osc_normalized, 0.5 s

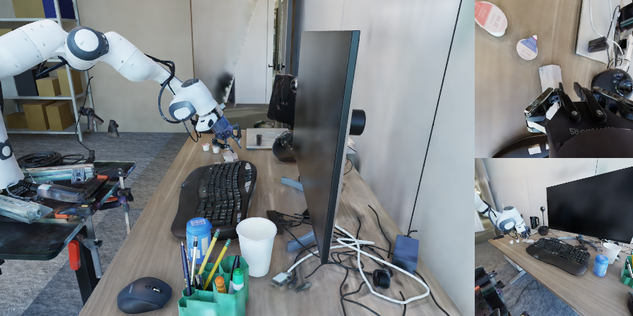R 730 423 47, 48 26 -84, 83 19 53, 34. Camera 856 -878 513, -8 93 -36, 100 9 0

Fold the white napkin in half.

[-0.075, -0.039, 0.181, -0.004, 0.004, -0.007, 0.10]
